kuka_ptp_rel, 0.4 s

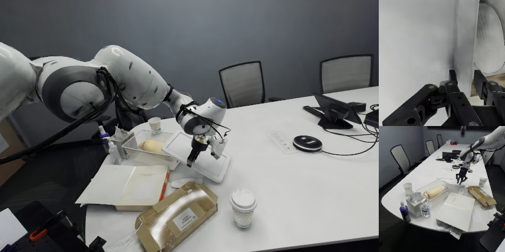R joints -21 64 6 -72 19 123 -128, 676 -107 88, -7 42 -90, -99 -13 2, 28. Camera 118 -520 653, 72 51 -47, 52 -85 -12

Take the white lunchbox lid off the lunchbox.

PTP_REL {A1 -0.37, A2 -1.64, A3 -0.32, A4 -0.13, A5 -0.26, A6 -1.56, A7 0.00}
GRIP(0.1)
